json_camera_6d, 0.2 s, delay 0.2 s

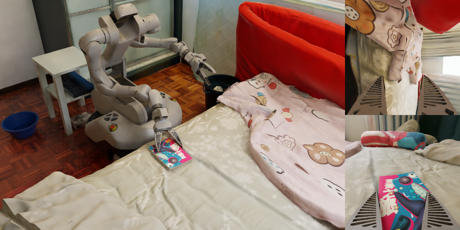R -13 176 1726, 29 83 -48, -94 15 -31, 119. L 257 -245 2175, 62 69 -37, 24 -62 -75, 99. Camera 1550, 0 -83 -56
{"right": {"position": [-0.013, 0.176, 1.726], "rotation": [0.189, -0.541, -0.820, -0.939, 0.145, -0.312], "gripper": 0.119}, "left": {"position": [0.257, -0.245, 2.175], "rotation": [0.744, -0.377, 0.551, 0.238, -0.621, -0.747], "gripper": 0.099}}

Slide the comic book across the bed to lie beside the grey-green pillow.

{"right": {"position": [-0.060, 0.203, 1.699], "rotation": [0.195, -0.530, -0.825, -0.947, 0.118, -0.299], "gripper": 0.120}, "left": {"position": [0.257, -0.245, 2.174], "rotation": [0.744, -0.377, 0.551, 0.238, -0.622, -0.746], "gripper": 0.100}}
